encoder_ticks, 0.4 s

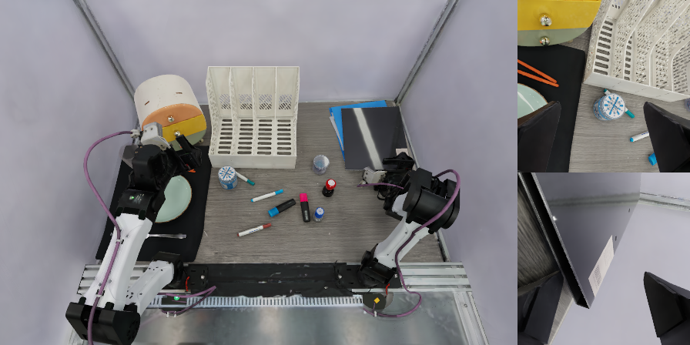R joints -30 107 26 59 -24 -100, 388 -479 48, 94 -5 -34, 34 -2 94, 87. L joints -9 51 52 -23 -4 -24, 308 255 261, 92 -8 -38, 7 -93 36, 89. Camera -160 8 963, 50 3 -87, 0 -100 -3
1711,3265,2342,2717,1775,913,87,1948,2624,2642,1781,2006,1770,89

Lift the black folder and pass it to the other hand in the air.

1720,3283,2371,2719,1793,930,89,1948,2624,2642,1781,2006,1770,89
